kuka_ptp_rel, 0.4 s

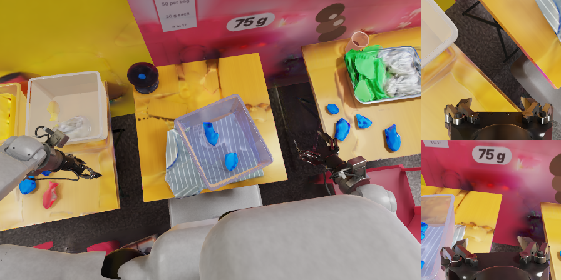R joints -125 68 70 136 30 -27 -25, 295 -331 262, 78 19 -59, 25 -97 1, 88. L joints -71 -27 154 -94 -74 22 35, 311 447 143, -6 -22 -97, -65 -73 20, 87. Camera 127 26 1129, 23 -3 -97, -15 -99 0

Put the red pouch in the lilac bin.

L: PTP_REL {A1 1.83, A2 3.93, A3 -1.12, A4 7.42, A5 3.96, A6 0.48, A7 3.92}
L: GRIP(87.5)
